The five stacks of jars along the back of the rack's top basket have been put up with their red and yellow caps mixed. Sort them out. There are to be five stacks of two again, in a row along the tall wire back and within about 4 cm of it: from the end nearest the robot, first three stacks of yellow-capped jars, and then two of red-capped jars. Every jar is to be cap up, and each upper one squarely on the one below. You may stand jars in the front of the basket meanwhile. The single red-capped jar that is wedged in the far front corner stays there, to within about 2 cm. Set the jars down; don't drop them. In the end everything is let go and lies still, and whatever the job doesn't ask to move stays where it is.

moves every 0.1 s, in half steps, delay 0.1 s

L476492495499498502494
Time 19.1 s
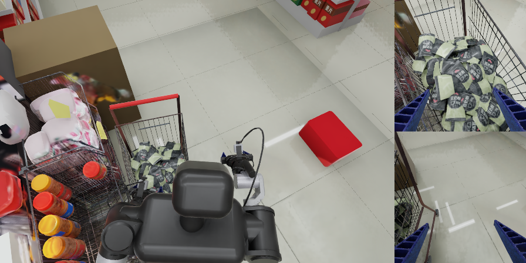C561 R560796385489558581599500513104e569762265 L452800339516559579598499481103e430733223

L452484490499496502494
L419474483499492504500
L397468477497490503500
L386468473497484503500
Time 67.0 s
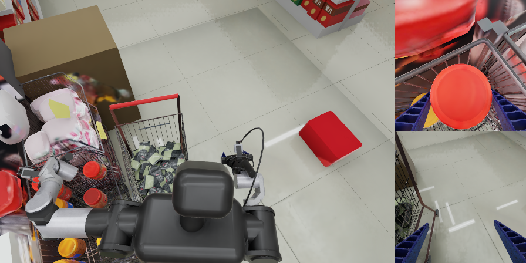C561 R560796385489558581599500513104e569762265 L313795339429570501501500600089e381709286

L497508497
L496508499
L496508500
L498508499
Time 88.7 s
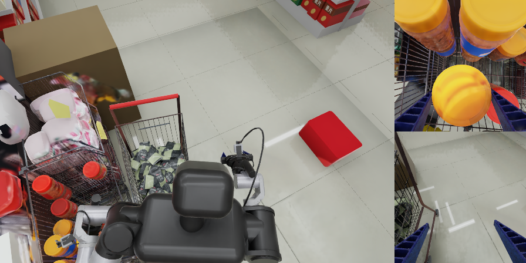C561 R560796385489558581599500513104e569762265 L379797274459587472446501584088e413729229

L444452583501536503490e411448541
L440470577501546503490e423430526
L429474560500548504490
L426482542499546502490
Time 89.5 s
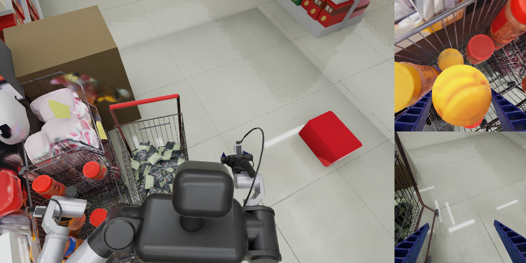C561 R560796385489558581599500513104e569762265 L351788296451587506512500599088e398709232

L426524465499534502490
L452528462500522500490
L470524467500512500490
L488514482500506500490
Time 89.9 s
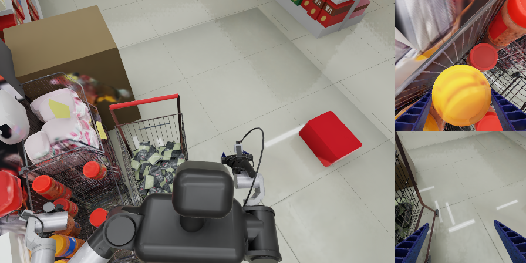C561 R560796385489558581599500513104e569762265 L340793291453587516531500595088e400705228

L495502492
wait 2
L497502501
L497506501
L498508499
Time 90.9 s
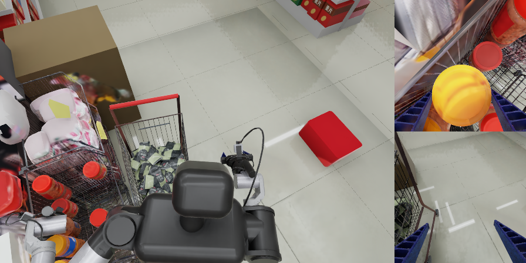C561 R560796385489558581599500513104e569762265 L340795290453587516532500595088e401706228

L498506499
L498506499
L499506502
L500506500
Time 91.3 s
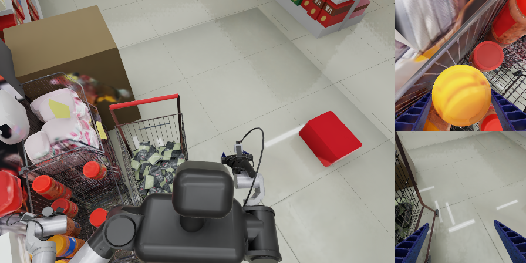C561 R560796385489558581599500513104e569762265 L340797290452587516532500595088e401707228

L500506500
L498506499
L497506501
L500508500
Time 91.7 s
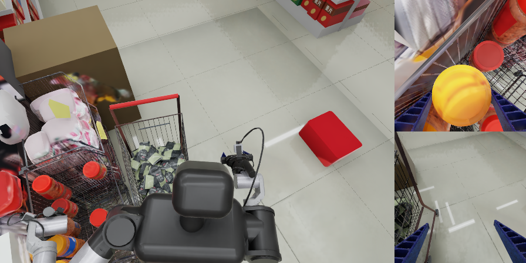C561 R560796385489558581599500513104e569762265 L339797290452586516532500595088e401708228

L500500500
L500500500
L500498500
hold
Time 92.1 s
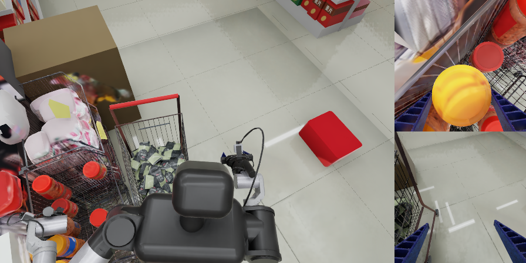C561 R560796385489558581599500513104e569762265 L339797290452586516531500595088e401708228

hold
hold
L500500500499502502514
L500500500499502502509
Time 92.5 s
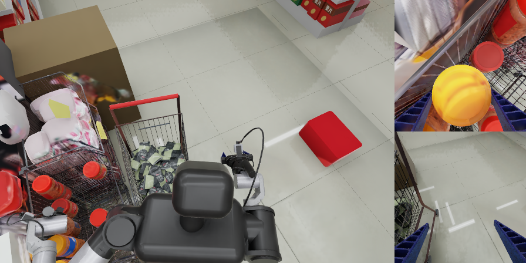C561 R560796385489558581599500513104e569762265 L339797290452586516531500595089e401707228

L510482497500500500508
L517464494
L524444494
L529436496
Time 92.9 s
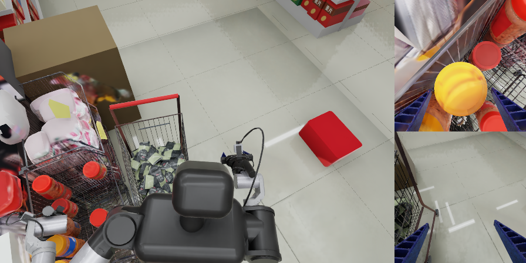C561 R560796385489558581599500513104e569762265 L342791289452587516532500595097e402704226

L554446521501498503500
L578464543502494505500
L594510551502494505500
L595550543503492503500
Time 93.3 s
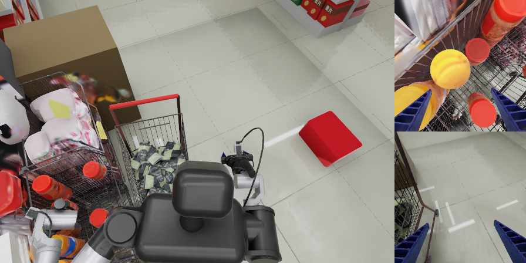C561 R560796385489558581599500513104e569762265 L353783294449585514527501596097e403703225

L598578530502490501500
L593584521501490503500
L592590517502492501500
L592590517502492501500e550604521
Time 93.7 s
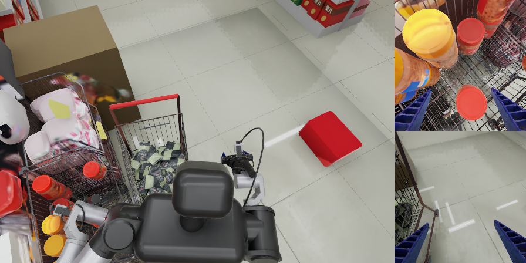C561 R560796385489558581599500513104e569762265 L372800299444582510519501598097e406722230

L581582512502490501500e556594522
L575576512503490499500
L551556507500494500500
L539542504500496500500
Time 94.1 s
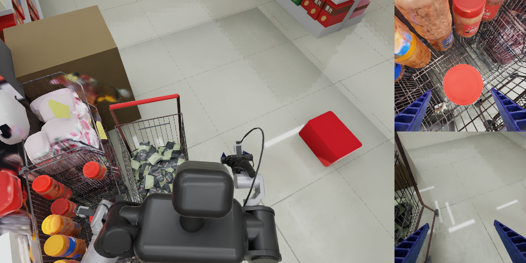C561 R560796385489558581599500513104e569762265 L386815301443582507513500599097e414737234

L518520503
L511508500
hold
hold
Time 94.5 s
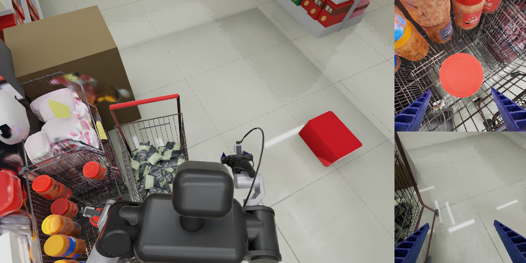C561 R560796385489558581599500513104e569762265 L388817301442582507512500599097e416740236

hold
L488518504
L476538506
L469544503
L469540503
L473532502
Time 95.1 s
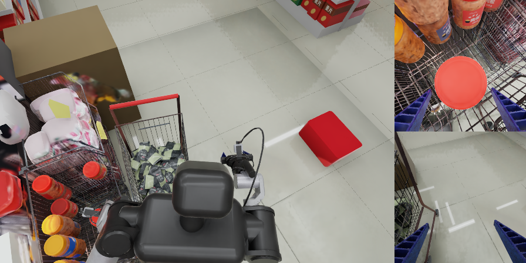C561 R560796385489558581599500513104e569762265 L383825302443582507512500599097e416741237

L478526502
L487512501500500500460
L496502500500500500460
L499500502500500500460
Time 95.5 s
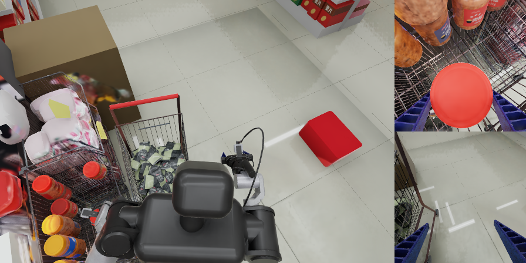C561 R560796385489558581599500513104e569762265 L381829302443582507511500599088e415742239

L497500501500500500460
L499500502500500500460
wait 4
L489478506499502502490
L479456511500504500490
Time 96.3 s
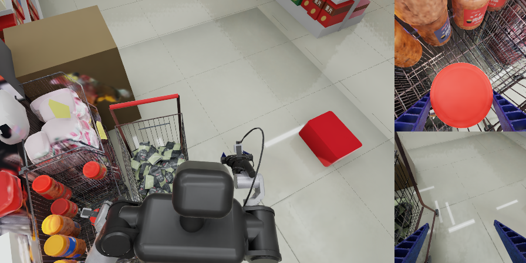C561 R560796385489558581599500513104e569762265 L381828302443582506511500599088e414741239

L462428520502506501490
L455414521499508502490
L443408530501510503490
L440410533502510501490
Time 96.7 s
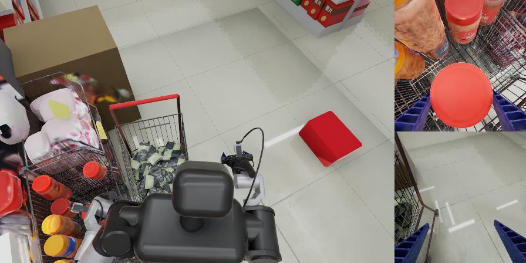C561 R560796385489558581599500513104e569762265 L372812307444582509517500599088e406734239

L429418533501508503490
L422424536501508503490e464466514
L413438537501510503490e467470517
L405448536501508503490
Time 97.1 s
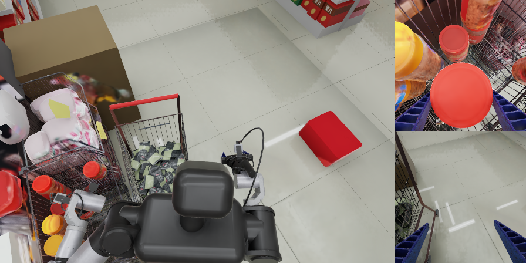C561 R560796385489558581599500513104e569762265 L357797314445582514525500597088e397726242

L397464527501508503490
L391476520501508503490
L400498498499504502490
L411510485499502502490
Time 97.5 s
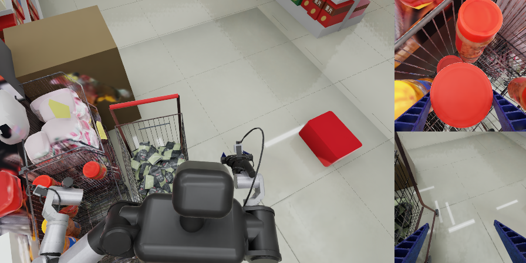C561 R560796385489558581599500513104e569762265 L337793319445582518531500595088e392720245

L440518479
L458516481
L482510491
L495502496
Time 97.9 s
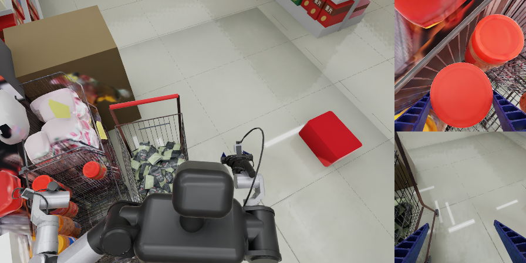C561 R560796385489558581599500513104e569762265 L328796315445582517531501595088e391719247

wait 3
L500504500
L500508500
L500508500
L501508498
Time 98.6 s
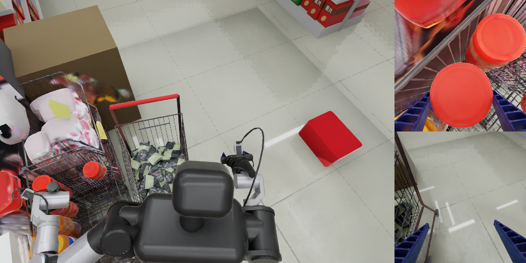C561 R560796385489558581599500513104e569762265 L328797315445582518531500595088e391720247

L501508498500502500490
L501508498
L500508496
L500510496
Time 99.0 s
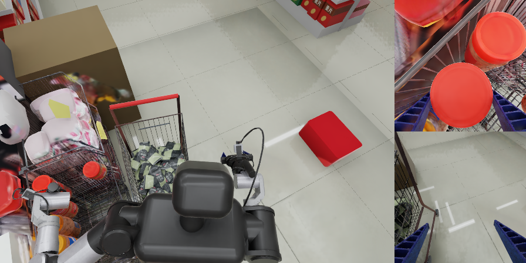C561 R560796385489558581599500513104e569762265 L328798316445581519532500595088e391720247

L501510496
L500500500
L500500500500500500490
hold
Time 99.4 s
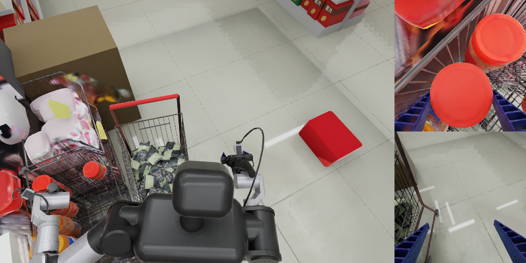C561 R560796385489558581599500513104e569762265 L327798316445581519532500595088e391720247

hold
hold
hold
L501502498500500500514
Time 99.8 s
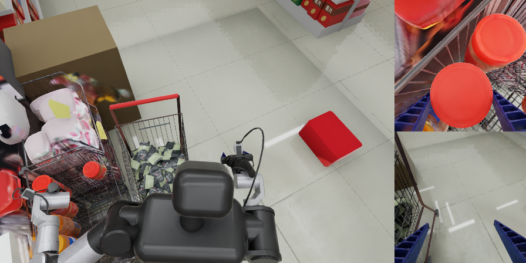C561 R560796385489558581599500513104e569762265 L327798316445581519533500595088e391720247

L501502498500500500510
L512484496500500500508
L523468492
L533454492
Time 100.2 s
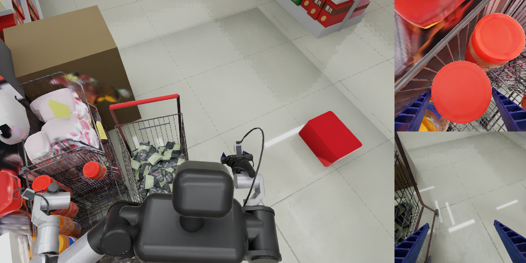C561 R560796385489558581599500513104e569762265 L329795315444581519533501595097e392719245

L542450491
L564454508
L581460519
L572474524
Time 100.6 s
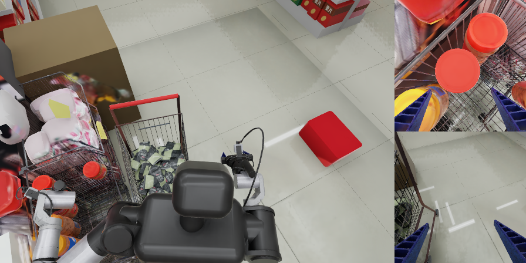C561 R560796385489558581599500513104e569762265 L342786316445581518532500595097e393716241

L550486520
L526496510
L509498505
hold
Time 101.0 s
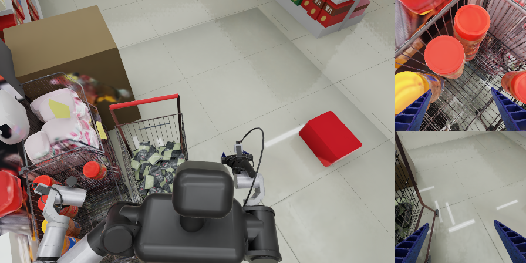C561 R560796385489558581599500513104e569762265 L348784318445581519532500595097e393716242

hold
hold
hold
hold
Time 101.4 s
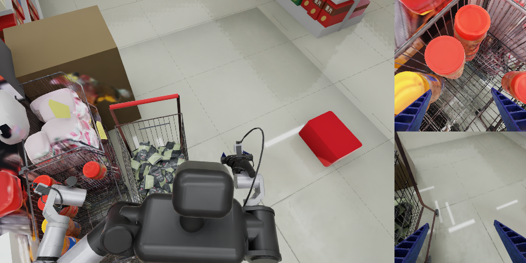C561 R560796385489558581599500513104e569762265 L348784318445581519532500595097e393716242

hold
hold
hold
hold
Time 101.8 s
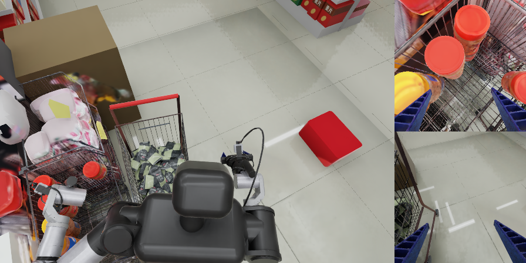C561 R560796385489558581599500513104e569762265 L348784318445581519533500595097e393716242

hold
hold
hold
hold
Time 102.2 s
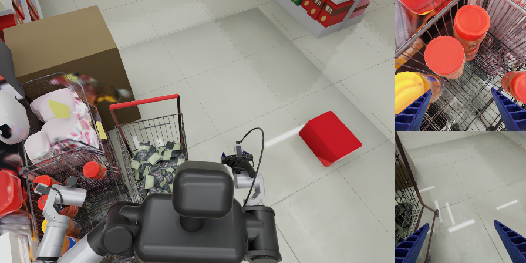C561 R560796385489558581599500513104e569762265 L348784318445581519533500595097e393716242

done
